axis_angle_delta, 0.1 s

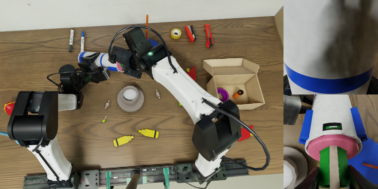R 420 9 189, 40 37 -84, 90 -32 29, 30. L 491 131 104, 78 -59 -22, -46 -29 -84, 69. Camera 54 -25 835, 34 -2 -94, -7 -100 0

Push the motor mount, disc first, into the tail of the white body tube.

right position: 0.9 1.6 -1.1; rotation: 0.85 -0.24 -0.46 0.2; gripper: 0.0
left gripper: 2.8
